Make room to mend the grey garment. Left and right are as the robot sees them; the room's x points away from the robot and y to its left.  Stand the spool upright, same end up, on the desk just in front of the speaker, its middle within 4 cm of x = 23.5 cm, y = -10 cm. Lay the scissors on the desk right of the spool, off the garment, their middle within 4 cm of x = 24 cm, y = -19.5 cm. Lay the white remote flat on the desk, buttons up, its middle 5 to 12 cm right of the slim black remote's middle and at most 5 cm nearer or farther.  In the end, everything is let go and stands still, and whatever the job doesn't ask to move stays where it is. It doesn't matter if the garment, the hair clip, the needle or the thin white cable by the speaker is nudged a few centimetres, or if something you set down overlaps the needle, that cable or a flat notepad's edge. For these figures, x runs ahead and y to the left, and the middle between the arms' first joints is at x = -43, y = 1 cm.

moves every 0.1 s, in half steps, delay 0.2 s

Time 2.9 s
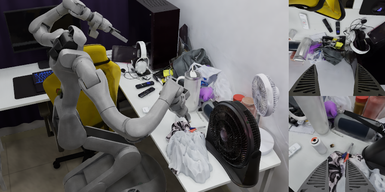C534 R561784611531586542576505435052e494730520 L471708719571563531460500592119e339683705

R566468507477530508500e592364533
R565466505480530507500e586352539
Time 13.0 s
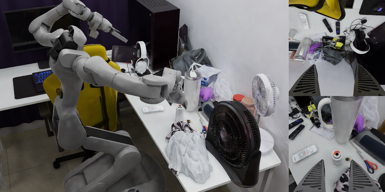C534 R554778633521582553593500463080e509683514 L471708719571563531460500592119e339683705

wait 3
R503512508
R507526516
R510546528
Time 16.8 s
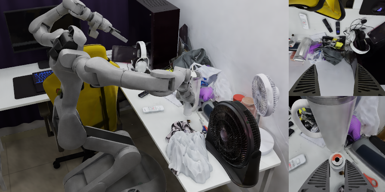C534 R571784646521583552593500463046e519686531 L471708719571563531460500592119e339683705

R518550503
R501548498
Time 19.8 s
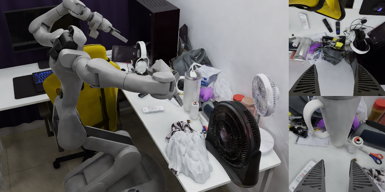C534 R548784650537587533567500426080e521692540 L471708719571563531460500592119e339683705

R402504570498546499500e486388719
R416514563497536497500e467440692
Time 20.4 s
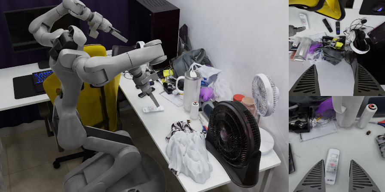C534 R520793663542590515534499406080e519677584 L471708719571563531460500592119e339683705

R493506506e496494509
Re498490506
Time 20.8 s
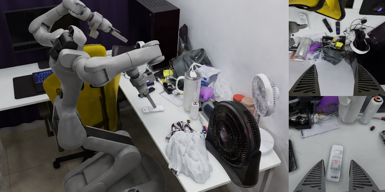C534 R517796665542590514533500406080e517680588 L471708719571563531460500592119e339683705

R503496503
R501496503
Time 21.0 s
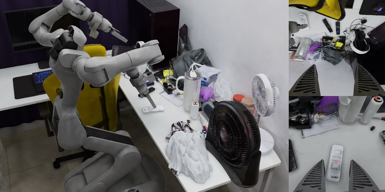C534 R517796665542590514533500406080e517679589 L471708719571563531460500592119e339683705

hold
hold
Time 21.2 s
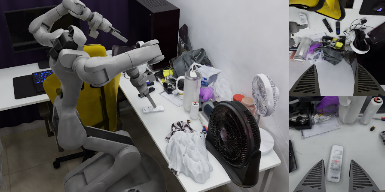C534 R517796665542590514533500406080e517679589 L471708719571563531460500592119e339683705

hold
hold
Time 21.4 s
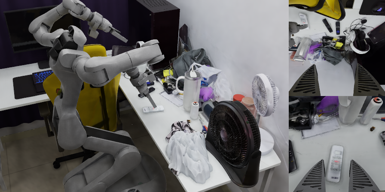C534 R517796665542590514533500406080e517679589 L471708719571563531460500592119e339683705

R503518503500508500500
R506534507500516500500
R502552505499522502500
R501560503499524502500
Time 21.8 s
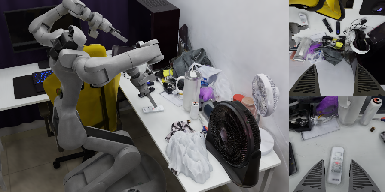C534 R518797667543589514530500404080e516681590 L471708719571563531460500592119e339683705

R498552499499514502483
R493540495499504502483
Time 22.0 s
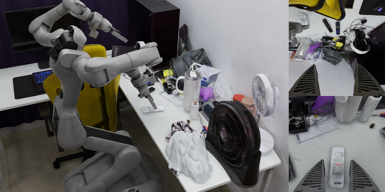C534 R519801668544589510522501402080e514685593 L471708719571563531460500592119e339683705

R493522495499500502460
R495508496499500502460
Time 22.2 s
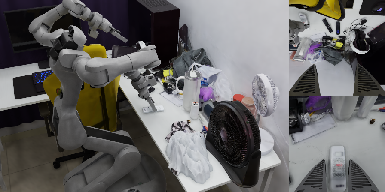C534 R519806668544589509518501402067e513689594 L471708719571563531460500592119e339683705

R499500497500500500460
R496498498500500500460
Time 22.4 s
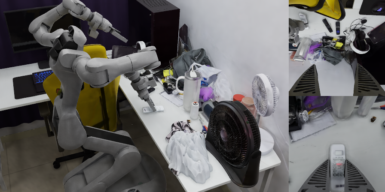C534 R519807667543590508518501402046e513690594 L471708719571563531460500592119e339683705

R497482503498500499460
R497466507498500499460
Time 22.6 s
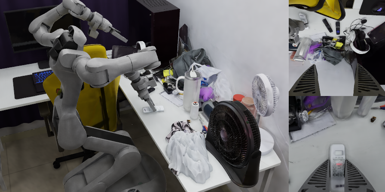C534 R519807667543590508518501402046e513690594 L471708719571563531460500592119e339683705

R498456514
R497458512
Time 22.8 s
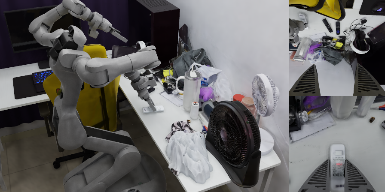C534 R519805667544590508517500401046e513689595 L471708719571563531460500592119e339683705

R497474507
R497490503
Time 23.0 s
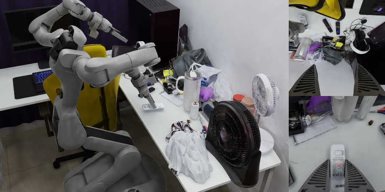C534 R519801669544590508517500401046e513686596 L471708719571563531460500592119e339683705

R496498500
R494500500
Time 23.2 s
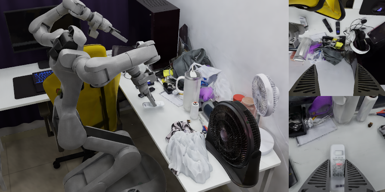C534 R520799669544589508517500401046e513684596 L471708719571563531460500592119e339683705

R494500500
R496500498
hold
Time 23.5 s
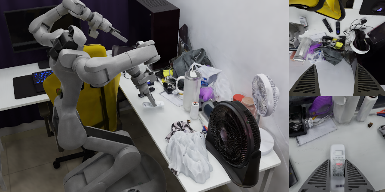C534 R519799669544589508517500401046e513684596 L471708719571563531460500592119e339683705

hold
hold
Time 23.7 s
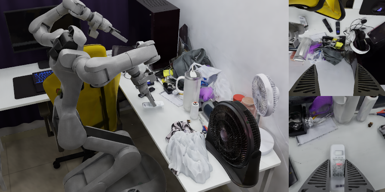C534 R519799669544590508517500402046e513684596 L471708719571563531460500592119e339683705

hold
R500500511500492500490
R498500521499484502490
R498498542502468501490
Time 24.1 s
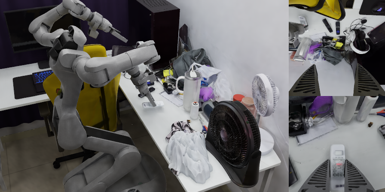C534 R519799669544590508518500402046e513683596 L471708719571563531460500592119e339683705

R500496554503458499490e510496485
R500498558501450498490e509496484
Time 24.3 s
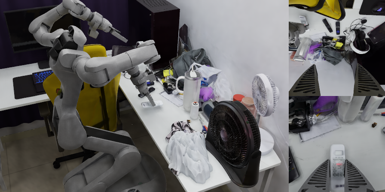C534 R517799672542590511526500403046e513683595 L471708719571563531460500592119e339683705

R497502561500448500490
R496510559500454500490
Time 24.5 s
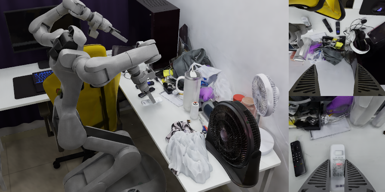C534 R517798678540590519541501409046e514682594 L471708719571563531460500592119e339683705

R503516551498460499490
R501528535498474499490
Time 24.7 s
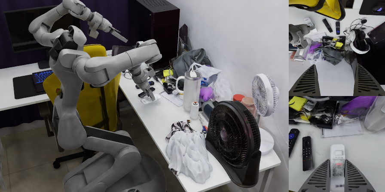C534 R516799685535590526557501418046e514681594 L471708719571563531460500592119e339683705

R502538520499488497490
R499540508
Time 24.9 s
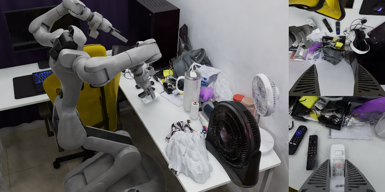C534 R516800690532590530567501426046e514681595 L471708719571563531460500592119e339683705

R496536500e498534499
R499522497499498502523e502524494
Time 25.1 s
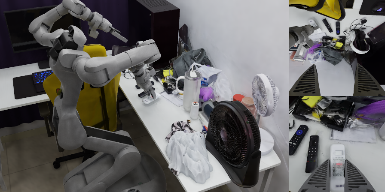C534 R516803692532590531569500427046e513683596 L471708719571563531460500592119e339683705

R498514495499500502523
R499506502502500501522
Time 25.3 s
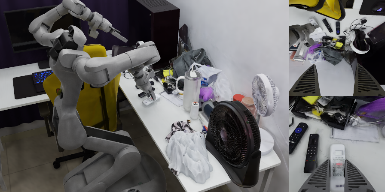C534 R516805692532590531570500428046e512685596 L471708719571563531460500592119e339683705

R497504503
R499504502
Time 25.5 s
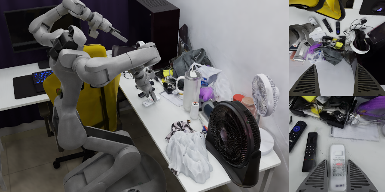C534 R516806692532590530570500428064e513686596 L471708719571563531460500592119e339683705

R499504502
hold
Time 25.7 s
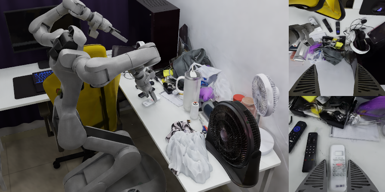C534 R516806692531590531570500428067e513686595 L471708719571563531460500592119e339683705

hold
hold
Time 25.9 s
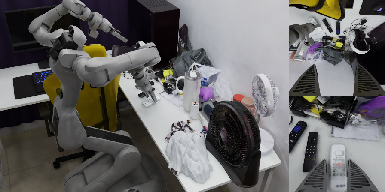C534 R516807692531590531570501428067e513686595 L471708719571563531460500592119e339683705

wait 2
R499486497
R498472495
R496444488500494500506
R497424481500488500506
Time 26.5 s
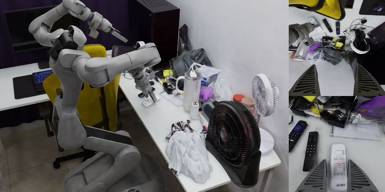C534 R515806691531590531570501428067e513686595 L471708719571563531460500592119e339683705

R498422473498480499515
R497426471499474497513
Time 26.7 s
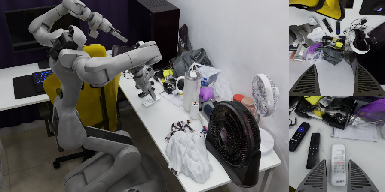C534 R515801690530590532572501430070e515681593 L471708719571563531460500592119e339683705

R499442476501476498513
R501456481501482498507
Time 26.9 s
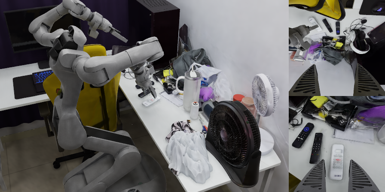C534 R514794687527590534577501436079e516675589 L471708719571563531460500592119e339683705

R505478489498490499500
R505490493
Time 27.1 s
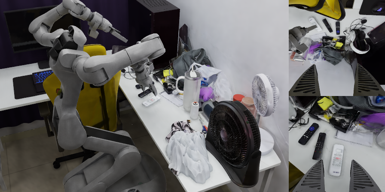C534 R513789686525590536581501442087e518670585 L471708719571563531460500592119e339683705

R503496497
R503498497
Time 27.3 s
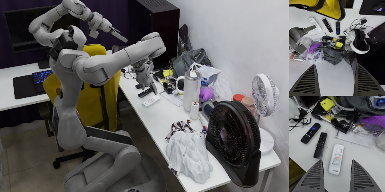C534 R513787685524590537583501444088e518668584 L471708719571563531460500592119e339683705

hold
hold
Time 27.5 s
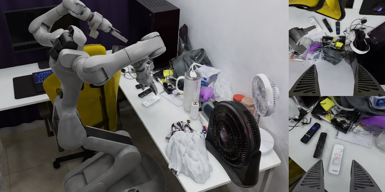C534 R513787685524590537583501445088e518668584 L471708719571563531460500592119e339683705

hold
hold
hold
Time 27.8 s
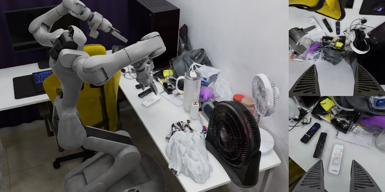C534 R513787685524590537583501445088e518667584 L471708719571563531460500592119e339683705

hold
hold
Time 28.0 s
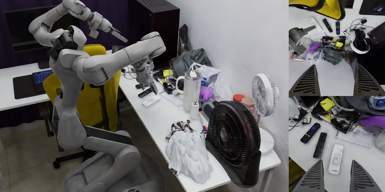C534 R513787685524590537583500445088e518667584 L471708719571563531460500592119e339683705

hold
hold
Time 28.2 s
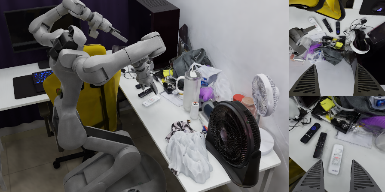C534 R513787685524590537583500445088e518667584 L471708719571563531460500592119e339683705

hold
hold
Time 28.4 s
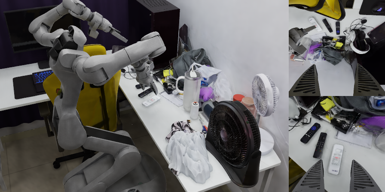C534 R513787685524590537583500445088e518667584 L471708719571563531460500592119e339683705

hold
hold
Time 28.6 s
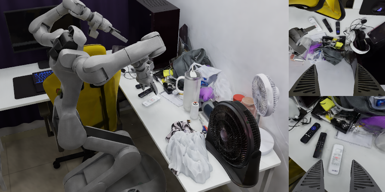C534 R513787685524590537583500445088e518667584 L471708719571563531460500592119e339683705

hold
hold
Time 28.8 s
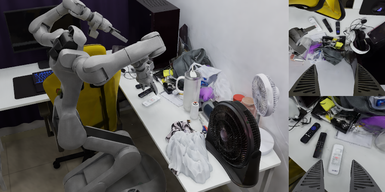C534 R513787685524590537583500445088e518667584 L471708719571563531460500592119e339683705

hold
hold
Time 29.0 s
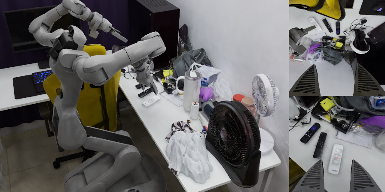C534 R513787685524590536583500445088e518667584 L471708719571563531460500592119e339683705

done
